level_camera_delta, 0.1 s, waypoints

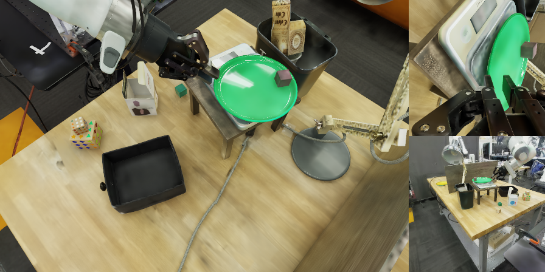R 11 413 351, 79 61 -7, 60 -79 -6, 18. Camera 618, 0 89 45, 100 0 0

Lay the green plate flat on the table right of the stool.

R510511497500501501499
